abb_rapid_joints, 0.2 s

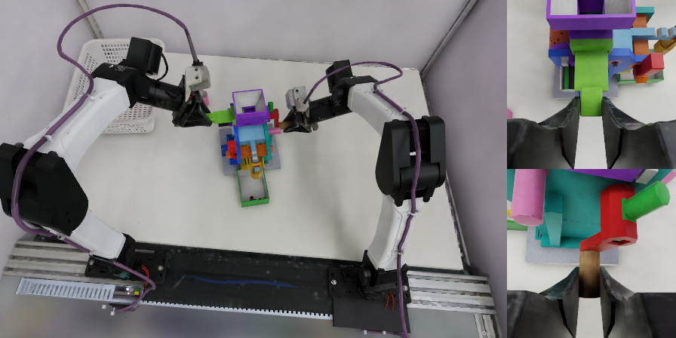R joints 14 118 90 -46 -60 -88, 398 -78 108, -6 87 -49, 94 21 25, 19. L joints -11 91 78 -46 52 52, 336 124 207, 18 -84 -51, -98 -21 0, 22. Camera -122 -14 829, 46 2 -89, 7 -100 1
T_ROB_R: MoveAbsJ [13.6,118.0,90.5,-46.2,-59.5,-88.3], vmax, fine, tool0;
T_ROB_R: g_MoveTo 19.3;
T_ROB_L: MoveAbsJ [-10.8,91.3,78.1,-46.2,52.1,52.1], vmax, fine, tool0;
T_ROB_L: g_MoveTo 21.8;

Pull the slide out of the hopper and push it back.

T_ROB_R: MoveAbsJ [13.6,118.0,90.5,-46.2,-59.4,-88.3], vmax, fine, tool0;
T_ROB_R: g_MoveTo 0.0;
T_ROB_L: MoveAbsJ [-13.1,91.9,78.2,-42.8,50.4,48.4], vmax, fine, tool0;
T_ROB_L: g_MoveTo 0.0;
